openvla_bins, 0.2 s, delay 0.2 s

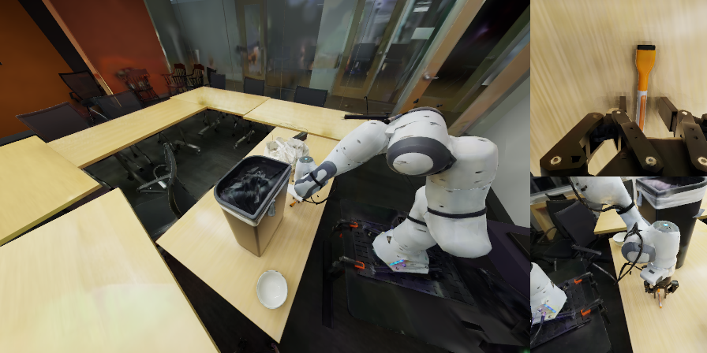R 211 154 986, 2 70 71, -70 -50 51, 39. Camera 828, -2 -70 -71

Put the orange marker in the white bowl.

128 128 128 128 128 128 0
